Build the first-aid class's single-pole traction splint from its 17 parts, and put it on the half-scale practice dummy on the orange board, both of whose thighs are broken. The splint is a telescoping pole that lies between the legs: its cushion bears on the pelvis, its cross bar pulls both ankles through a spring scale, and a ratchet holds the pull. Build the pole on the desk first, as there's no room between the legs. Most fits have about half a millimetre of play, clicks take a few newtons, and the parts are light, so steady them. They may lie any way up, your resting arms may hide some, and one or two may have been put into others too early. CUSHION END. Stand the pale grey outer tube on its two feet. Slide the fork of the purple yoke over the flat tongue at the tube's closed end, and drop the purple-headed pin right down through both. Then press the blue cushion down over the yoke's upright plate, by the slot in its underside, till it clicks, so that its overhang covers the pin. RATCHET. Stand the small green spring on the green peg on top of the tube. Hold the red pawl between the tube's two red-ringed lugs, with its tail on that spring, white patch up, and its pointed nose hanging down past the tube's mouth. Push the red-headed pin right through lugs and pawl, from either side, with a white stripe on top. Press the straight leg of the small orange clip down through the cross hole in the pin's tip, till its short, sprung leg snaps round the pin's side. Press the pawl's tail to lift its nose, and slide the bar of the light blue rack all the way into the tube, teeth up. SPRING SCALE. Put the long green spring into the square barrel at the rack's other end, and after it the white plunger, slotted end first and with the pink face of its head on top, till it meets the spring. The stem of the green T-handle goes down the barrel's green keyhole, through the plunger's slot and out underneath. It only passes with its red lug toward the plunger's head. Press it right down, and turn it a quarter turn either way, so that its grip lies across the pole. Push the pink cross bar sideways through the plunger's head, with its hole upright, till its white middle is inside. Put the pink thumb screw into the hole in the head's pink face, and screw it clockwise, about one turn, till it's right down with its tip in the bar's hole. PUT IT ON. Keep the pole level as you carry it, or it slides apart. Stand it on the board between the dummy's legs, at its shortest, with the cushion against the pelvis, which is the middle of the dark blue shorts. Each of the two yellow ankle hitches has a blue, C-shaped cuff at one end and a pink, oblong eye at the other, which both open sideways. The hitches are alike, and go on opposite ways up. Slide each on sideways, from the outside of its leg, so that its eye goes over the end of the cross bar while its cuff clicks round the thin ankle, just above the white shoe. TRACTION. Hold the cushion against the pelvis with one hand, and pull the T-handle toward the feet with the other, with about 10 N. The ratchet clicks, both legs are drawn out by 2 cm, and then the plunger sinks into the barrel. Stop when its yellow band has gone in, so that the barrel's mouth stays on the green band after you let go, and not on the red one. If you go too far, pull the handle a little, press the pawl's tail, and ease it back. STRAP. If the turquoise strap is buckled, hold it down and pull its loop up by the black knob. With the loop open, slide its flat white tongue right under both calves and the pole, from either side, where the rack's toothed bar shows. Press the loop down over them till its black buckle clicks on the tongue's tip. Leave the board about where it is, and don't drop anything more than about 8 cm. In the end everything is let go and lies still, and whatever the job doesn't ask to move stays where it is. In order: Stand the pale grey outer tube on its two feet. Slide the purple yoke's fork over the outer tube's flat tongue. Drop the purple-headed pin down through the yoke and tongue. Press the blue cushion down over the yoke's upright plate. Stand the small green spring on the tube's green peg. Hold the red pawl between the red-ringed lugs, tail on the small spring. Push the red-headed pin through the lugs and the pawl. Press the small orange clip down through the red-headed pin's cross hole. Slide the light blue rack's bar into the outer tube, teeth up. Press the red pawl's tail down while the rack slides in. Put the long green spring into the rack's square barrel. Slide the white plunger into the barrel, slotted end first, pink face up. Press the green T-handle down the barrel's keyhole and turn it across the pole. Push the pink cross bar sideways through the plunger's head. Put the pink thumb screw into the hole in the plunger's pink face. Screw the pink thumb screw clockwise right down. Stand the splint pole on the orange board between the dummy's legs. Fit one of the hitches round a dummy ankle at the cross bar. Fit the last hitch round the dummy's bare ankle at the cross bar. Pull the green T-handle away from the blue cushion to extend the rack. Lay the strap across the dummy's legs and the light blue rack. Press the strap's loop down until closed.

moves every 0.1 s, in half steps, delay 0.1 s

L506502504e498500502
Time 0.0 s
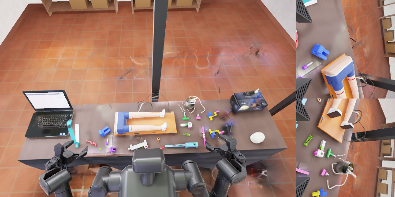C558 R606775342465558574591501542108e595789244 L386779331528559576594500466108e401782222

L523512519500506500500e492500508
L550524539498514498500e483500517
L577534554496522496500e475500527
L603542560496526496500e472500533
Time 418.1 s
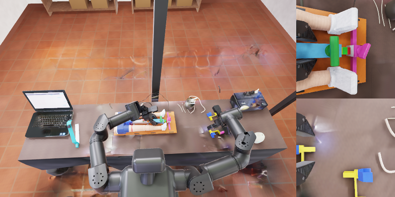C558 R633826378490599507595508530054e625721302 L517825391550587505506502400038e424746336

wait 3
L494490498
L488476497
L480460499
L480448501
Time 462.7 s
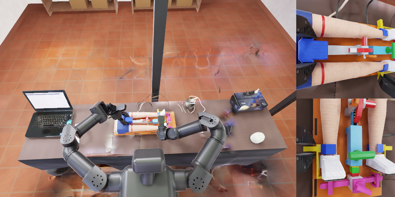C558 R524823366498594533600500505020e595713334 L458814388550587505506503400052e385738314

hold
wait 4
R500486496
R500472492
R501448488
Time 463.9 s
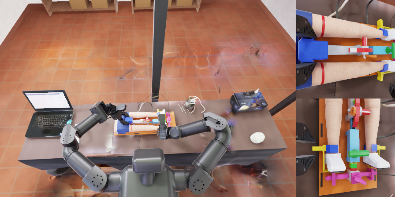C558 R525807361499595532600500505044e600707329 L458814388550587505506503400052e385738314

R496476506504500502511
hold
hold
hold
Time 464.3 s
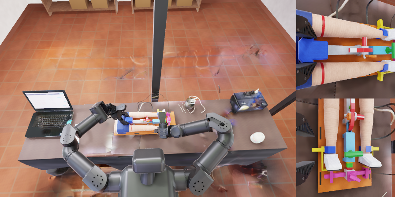C558 R524804362498594533600501505054e601704327 L458814388550587505506503400052e385738314

hold
R500500506e500500500
R495498522506498502500e500500500
R486496545514496509500e502502500
R481494563519494513500e502506500
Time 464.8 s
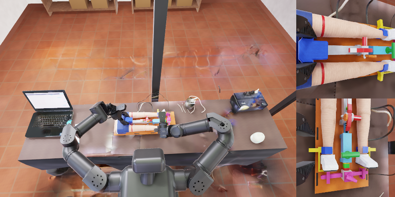C558 R522803367494593538600503507054e601705327 L458814388550587505506503400052e385738314

R480490581525494515500e504508500
R477486591529490516500e504510502
R475482595531486516500e504512502
R475476597535482516500e504512500
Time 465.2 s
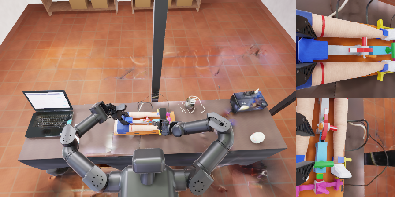C558 R516799385480581555598513518054e602706327 L458814388550587505506503400052e385738314

R475470593537478514500e506514500
R478470581537474512500e506514500
R476470569538470508500e506514500
R479476551536466504500e506514500
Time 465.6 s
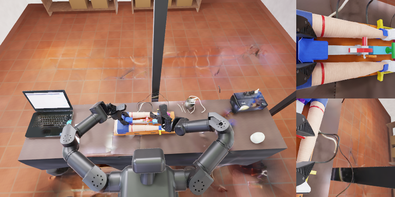C558 R509791402460560569590513541054e603709327 L458814388550587505506503400052e385738314

R478482533534462502500e508514498
R483492517530460498500e508514498
R486504499526460493500e506512498
R491512485525460489500e506512498
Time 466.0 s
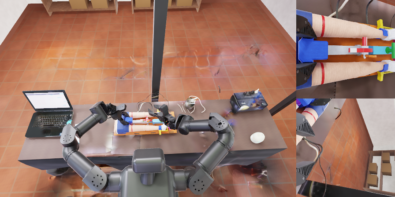C558 R503787405439544566573500568054e604711327 L458814388550587505506503400052e385738314

R493524476521460489500e506512498
R500528470517464489500e504510498
R504534468513470487500e504508498
R506530470509476488500e504506498
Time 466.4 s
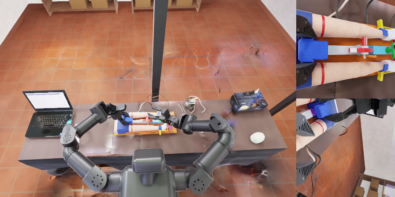C558 R501791398426542553551484584054e605713326 L458814388550587505506503400052e385738314

R505524476504482492500e502506498
R505516486502490496500e502504500
R504508496e500502500
R502504500
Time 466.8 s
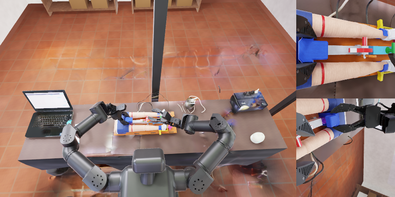C558 R501794395423543547543481588054e606713326 L458814388550587505506503400052e385738314

hold
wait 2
R494498498502494498500e498500502
R476484493508484498500e492498506
R457464488518470499500e485498511
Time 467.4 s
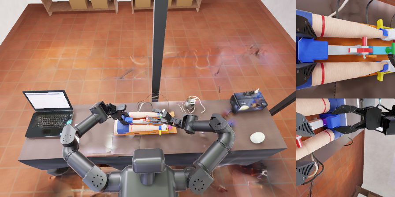C558 R500794394421543544539478590054e605713327 L458814388550587505506503400052e385738314

R439450477524456499500e479498517
R434450466530444494500e473498521
R435458450537434488500e469498522
R447472439539428482500e465500524
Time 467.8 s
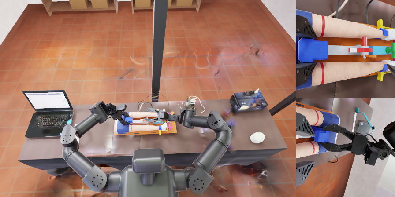C558 R487785385410540518499458591054e600713330 L458814388550587505506503400052e385738314

R469496436541424474500e461500526
R497518444544424466500e457500526
R526538459544426456500e457502526
R553552485545432450500e455504524
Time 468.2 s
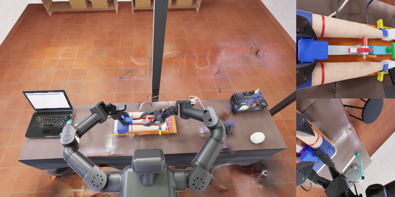C558 R487790370424563483441444558054e592713335 L458814388550587505506503400052e385738314

R573554516543438446500e455504524
R590552541541446444500e455506522
R595538563539456446500e459506518
R596524573535466448500e463506514
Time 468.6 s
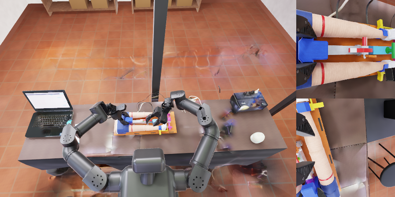C558 R508802376465592483406467511054e584714339 L458814388550587505506503400052e385738314

R588510575531474454500e467504512
R572500568526480461500e473504509
R553496553520486471500e480504507
R528494532511492485500e488502503
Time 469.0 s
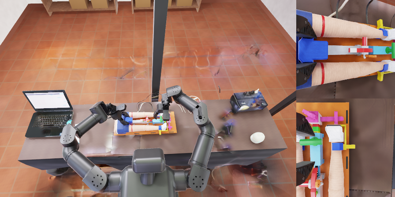C558 R525804390496600498400496492054e578715341 L458814388550587505506503400052e385738314

R509496513504498496500e496500502
hold
hold
hold
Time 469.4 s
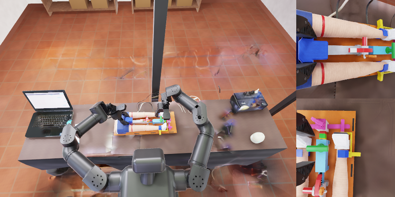C558 R526803391498600500400498491054e577715342 L458814388550587505506503400052e385738314

hold
R500510500500500500471
R500518500500500500471
R500522498500500498477
R498516500500500500492
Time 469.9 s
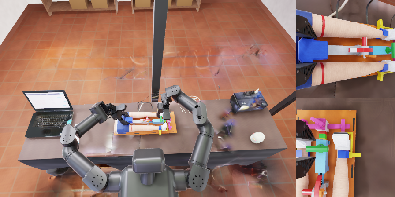C558 R526806392498600501400498492028e577716342 L458814388550587505506503400052e385738314

R496516498
R498516498
R498516498
R496514500
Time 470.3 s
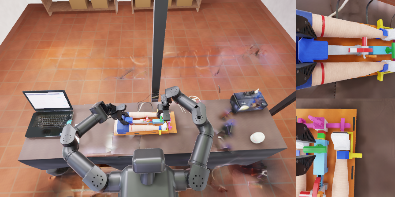C558 R526809392498600501400498491027e577717342 L458814388550587505506503400052e385738314

R496514500
R496512500
R498508500
R498506500
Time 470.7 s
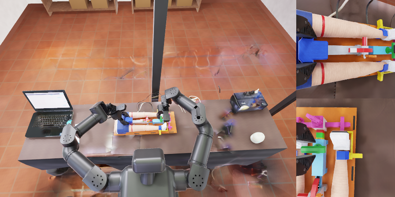C558 R526811392498600500400498491027e577718342 L458814388550587505506503400052e385738314

R496506500
R496508500
R496508500
R498508500
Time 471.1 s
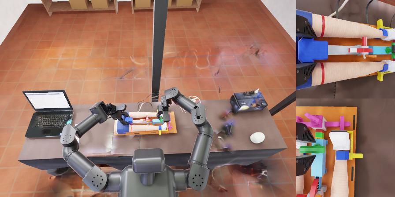C558 R526812392498600500400498491027e577719342 L458814388550587505506503400052e385738314

R496506500
R496506500
R496506500
R498506500
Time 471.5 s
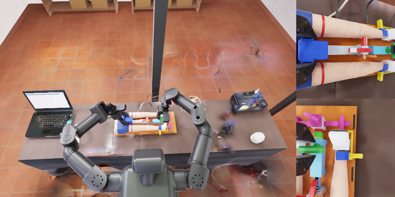C558 R526813392498600500400498491027e577719342 L458814388550587505506503400052e385738314

R498504500
R496504500
R496506500
R496506500
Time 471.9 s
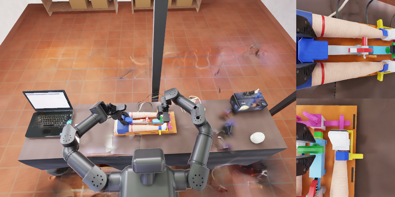C558 R526814392498600500400498491027e577720342 L458814388550587505506503400052e385738314

R498506500
R498506500
R496504500
R496502500
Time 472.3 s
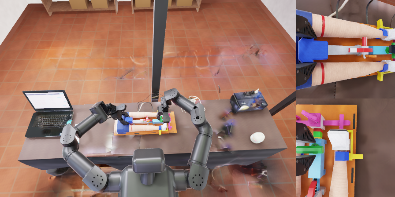C558 R526815392498600500400498491027e577720342 L458814388550587505506503400052e385738314

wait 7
R508500500 L498502500
R518500501500502498500
R526500501 L496502502
R526500501 L496502502
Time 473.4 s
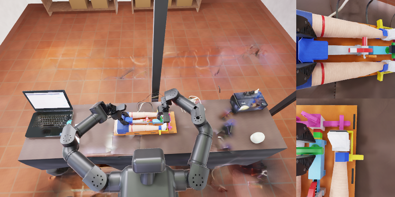C558 R528815392498600500400498492027e577720342 L458814388550587505506503400052e385738314

R520500501 L496502500
R522502501 L494502500
R528502504 L492502500
R530502504 L492502500
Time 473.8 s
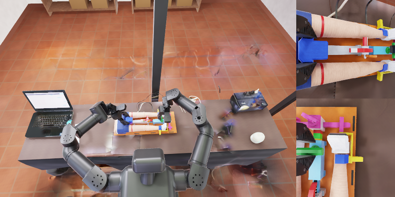C558 R529815391496600500400496492027e579720342 L458814388550586505505503400052e385738314

R534502506 L492502502
R536502506502502494500 L490502501
R534502506502502494500 L490502501
R534504506500500494500 L490502501
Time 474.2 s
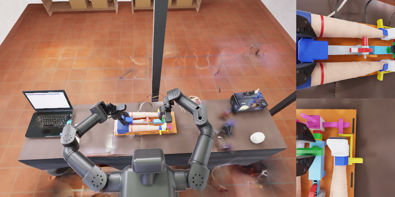C558 R530815391496600500400496492028e580720342 L458814388550586505505503400052e385738314

R534504506500500494500 L490502501
R534504508502502494500 L488502501
R534504506502502492500 L488504501
R532504504500502494500 L488504501
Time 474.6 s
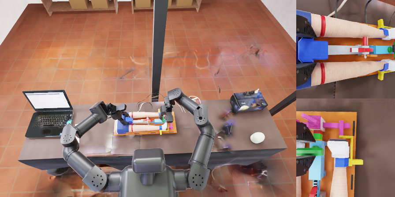C558 R532815392496600500400496491028e580720341 L458814388550586505505503400052e385738314

R532506504500502494500 L488504501
R534506506500502494500 L488504501
R534506506500502494500 L488504501
R534506506500502492500 L488504503
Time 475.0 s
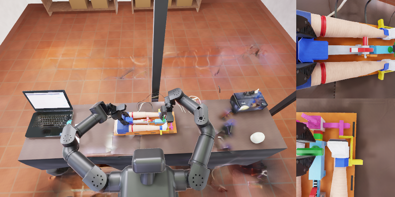C558 R533814392496600500400496491028e581720341 L458814388550586505504503400052e385738314

R534506504502502492500 L488504503
R536506504502502492500 L488504503
R536506504500502492500 L488504501
R536506506500502492500 L488504501
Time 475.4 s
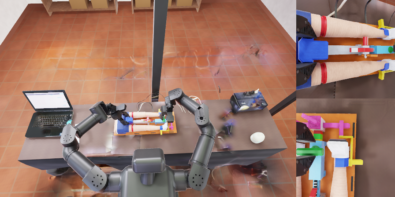C558 R534814392497600500400497492029e581720341 L458814388550586505504503400052e385738314

R534506506500500494500 L488504501
R534506504500500494500 L488504501500496504490
R534508504500502492500 L488504503
R534508504502502492500 L488504503
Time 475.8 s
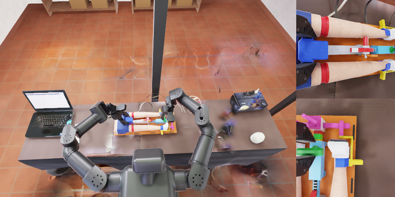C558 R534814392496600500400496491029e582720341 L458814388550587505505503400052e385738314

R532508504502502492500 L488504501
R532506504500502492500 L488504501
R532506504500502492500 L488504503
R532508504500502494500 L486504503
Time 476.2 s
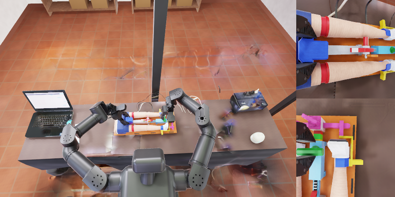C558 R535814392497600500400497491029e582720341 L458814388550587505505503400052e385738314

R530508504500502494500 L486504503
R530508504500502492500 L486504503
R530508504500502492500 L488504503
R530508504500502492500 L488504503
R536508504500502492500 L486504503
R542508504500500492500 L486504503
R544508504500500492500 L488504503
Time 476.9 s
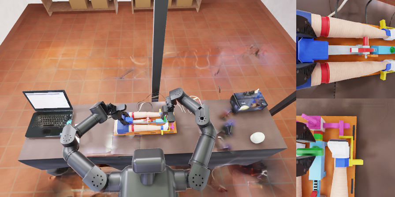C558 R536814392497600500400497491029e582720341 L458814388550587505505503400052e385738314

R542508504500502494500 L488504501
R544508504500502494500 L488504501
R546508507500502492500 L488504501
R546506507502502492500 L488504503
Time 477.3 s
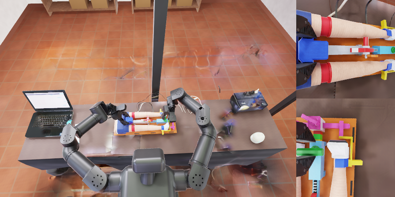C558 R537814392496600500401496491029e583720341 L458814388550587505505503400052e385737314

R548508507503504490500 L486504503
R544506506502504492500 L486504503
R544506506500502492500 L488504503
R546506507500502492500 L488504503
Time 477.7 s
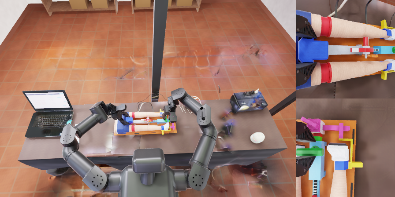C558 R538814392495600500401495491030e584720340 L458814388550587505505503400052e385737314

R544508506503502490500 L486504503
R544508506503502490507 L486504503
R544508506503502490500 L486504503
R546508507501502490500 L486504503
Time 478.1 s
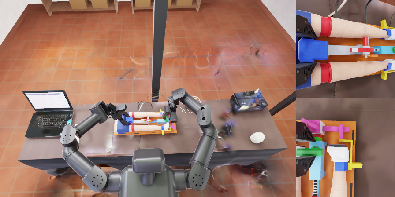C558 R538814392495600500401495491030e584720340 L458814388550587505505503400052e385737314

R548508507501502490500 L486504503
R548508509501502490500 L486504503
R544508506503502490500 L488504503
R546508507503502490500 L488504503
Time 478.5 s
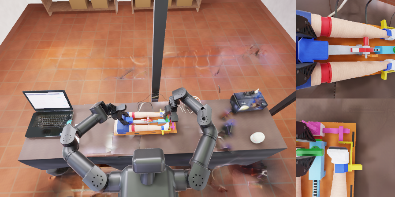C558 R540814392495600500401495491030e584720340 L458814388550587505505503400052e385737314

R548508507503502490500 L486504503
R548508507501502490500 L486504503
R548508507501502490500 L488504503
R546508507503504490500 L486504503
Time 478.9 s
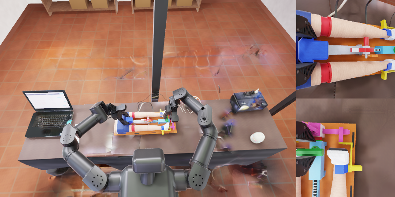C558 R540814392495600500401495491030e585720340 L458814388550587505505503400052e385737314

R544508506503502490500 L486504503
R544508506501502488500 L486504503
R544508506501502488500 L486504503
R544508506503502488500 L486504503
